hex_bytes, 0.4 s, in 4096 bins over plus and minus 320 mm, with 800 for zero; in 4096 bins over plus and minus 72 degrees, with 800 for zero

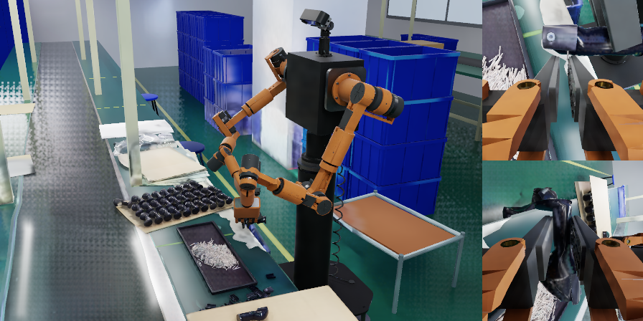R 62 794 1581, 37 48 -79, -5 -84 -53, 16. L 16 801 1543, -1 75 66, 100 -2 4, 8. Camera 915, 0 34 94, 100 0 0

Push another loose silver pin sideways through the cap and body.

7FD800800800800800FFF7C37FB7E97FF7FA7FEE3C
